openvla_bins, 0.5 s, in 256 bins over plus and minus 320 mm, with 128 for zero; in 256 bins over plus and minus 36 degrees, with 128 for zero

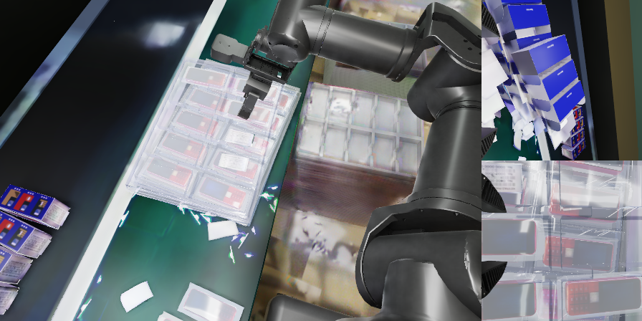R 13 -145 823, -26 36 90, 28 -86 43, 56. L -203 546 166, -69 -14 71, 54 -76 37, 94. Camera 766, 0 -45 -89

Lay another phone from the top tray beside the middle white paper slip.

128 130 133 129 128 129 40 128 128 128 128 128 128 255
